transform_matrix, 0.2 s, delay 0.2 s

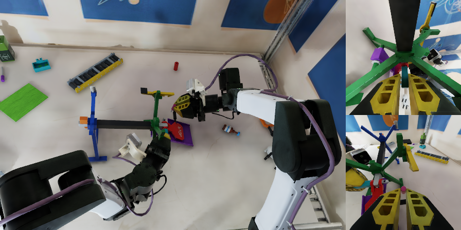R 407 -120 96, 11 94 -34, 99 -12 -3, 8. L 307 -76 83, 90 -43 -8, 0 -18 98, 12. Camera -1 -2 699, 53 -14 -84, -8 -99 12
right matrix: 0.067 0.992 0.107 0.407 0.330 -0.124 0.936 -0.120 0.941 -0.028 -0.336 0.096; gripper: 0.008
left matrix: 0.435 0.000 0.900 0.307 0.886 -0.176 -0.429 -0.076 0.159 0.984 -0.077 0.083; gripper: 0.012

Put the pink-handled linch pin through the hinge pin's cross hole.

right matrix: 0.075 0.990 0.118 0.379 0.332 -0.137 0.933 -0.104 0.940 -0.031 -0.339 0.119; gripper: 0.000
left matrix: 0.435 0.000 0.900 0.307 0.886 -0.175 -0.429 -0.077 0.158 0.985 -0.076 0.083; gripper: 0.000
